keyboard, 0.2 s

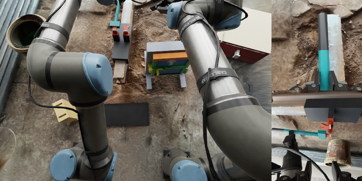R 58 471 513, -75 61 25, -21 14 -97, 36. L -128 643 717, 1 95 31, 99 2 -10, 18. Camera 831, -4 96 27, 100 4 0

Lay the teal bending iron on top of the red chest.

R> d40 r32 s10 i11 e3 j7 L> d2 r5 w15 i1 x18
